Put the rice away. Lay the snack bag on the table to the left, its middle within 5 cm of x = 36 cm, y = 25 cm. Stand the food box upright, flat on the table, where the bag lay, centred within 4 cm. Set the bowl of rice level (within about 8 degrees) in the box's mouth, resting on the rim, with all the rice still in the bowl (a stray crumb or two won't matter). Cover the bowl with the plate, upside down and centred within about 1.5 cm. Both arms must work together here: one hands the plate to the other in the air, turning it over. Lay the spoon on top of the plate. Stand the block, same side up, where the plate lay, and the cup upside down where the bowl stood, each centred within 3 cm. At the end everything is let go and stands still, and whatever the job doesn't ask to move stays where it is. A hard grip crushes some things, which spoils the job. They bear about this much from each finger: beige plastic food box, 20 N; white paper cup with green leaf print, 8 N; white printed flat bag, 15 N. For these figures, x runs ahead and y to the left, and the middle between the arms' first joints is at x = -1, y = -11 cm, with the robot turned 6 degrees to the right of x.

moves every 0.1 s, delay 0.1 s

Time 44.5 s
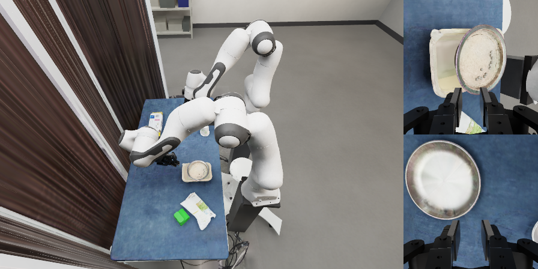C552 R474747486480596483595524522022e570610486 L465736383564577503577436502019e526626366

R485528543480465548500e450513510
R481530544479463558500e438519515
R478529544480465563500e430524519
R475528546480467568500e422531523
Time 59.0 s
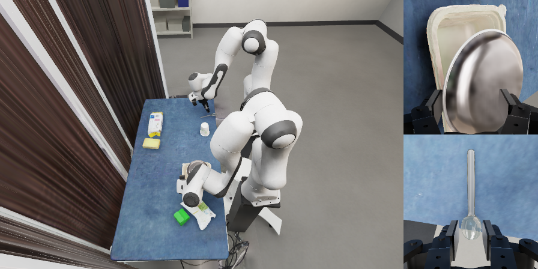C552 R512762515530595508475500597024e566612491 L493757375504578562504438578054e555612356

L502500500497499500500
L501499491
L500497484
L501485484499500500500
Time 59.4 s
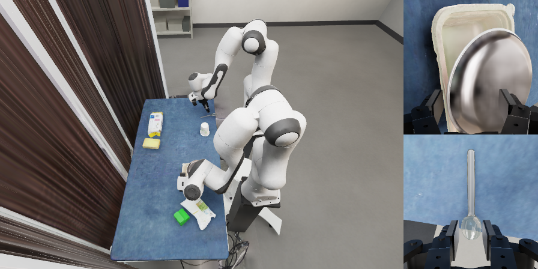C552 R512762515530595508475500597024e566612491 L493757372503580560504440580054e561611357

L503473488498500501500
L505459492496500501500
L508455490495500500500
L508461490496500499500
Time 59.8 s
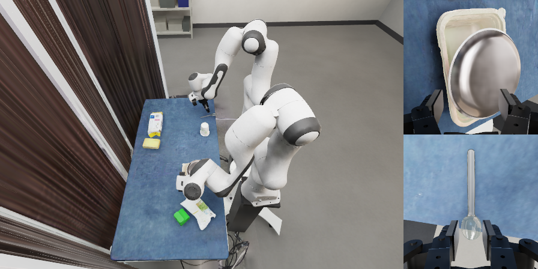C552 R512762515530595508475500597024e566612491 L494742368503583556505444583054e574610357

L506469493497500499500
L504482496
L502487497498500500500
L502494498
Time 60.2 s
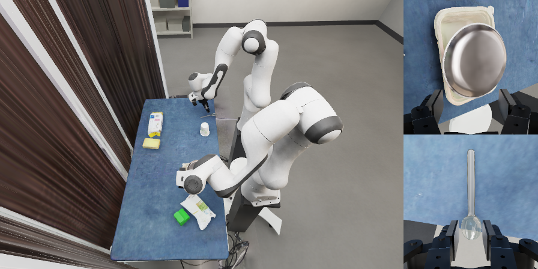C552 R512762515530595508475500597024e566612491 L496733365503585553504447584054e587610359

L502498500
hold
hold
hold
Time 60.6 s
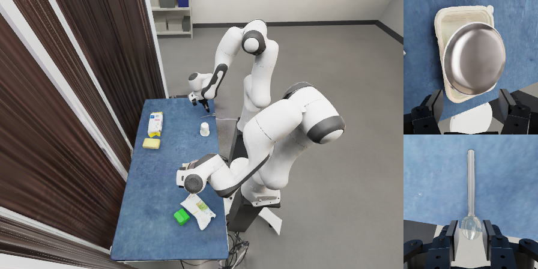C552 R512762515530595508475500597024e565612491 L496732365503585553504447585054e588610359

hold
R501509500 L496505492498497497524
R502517501 L491509485496494494524
R502523501 L482518471494490490520
R500522501 L476522464492487487511
